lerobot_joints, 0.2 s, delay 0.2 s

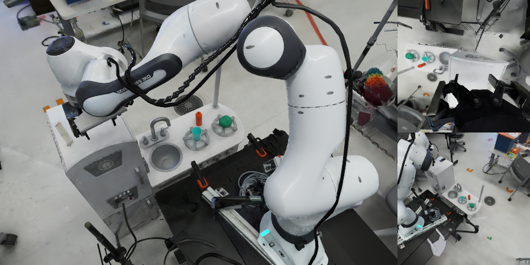R joints -12 41 60 -101 -40 117 53, 508 399 473, 0 0 -100, -17 99 0, 88. Camera -112 362 1240, 51 -26 -82, -45 -89 0
{"j1.pos": -11.9, "j2.pos": 40.6, "j3.pos": 60.1, "j4.pos": -101.3, "j5.pos": -40.0, "j6.pos": 117.2, "j7.pos": 52.8, "grip.pos": 100}

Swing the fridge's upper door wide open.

{"j1.pos": -12.0, "j2.pos": 40.8, "j3.pos": 60.1, "j4.pos": -101.2, "j5.pos": -40.2, "j6.pos": 117.2, "j7.pos": 52.9, "grip.pos": 96}
